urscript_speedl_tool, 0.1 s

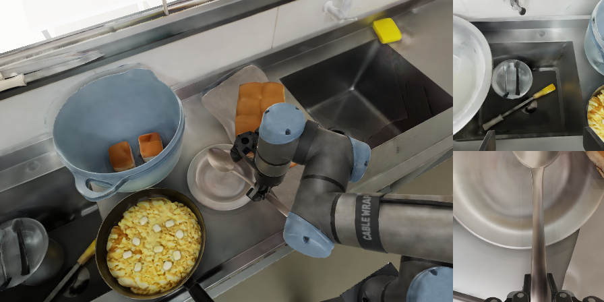R 100 717 306, 1 100 -1, 69 0 73, 19. L -462 366 10, -21 88 42, 89 -1 46, 88. Camera 798, 0 86 52, 100 0 0

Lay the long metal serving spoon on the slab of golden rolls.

speedl(in_tool([0.000, 0.000, -0.047, 0.00, 0.00, 0.00]), a=5) # right
rq_move(254) # right
speedl(in_tool([0.000, 0.000, 0.000, 0.00, 0.00, 0.00]), a=5) # left
rq_move(0) # left
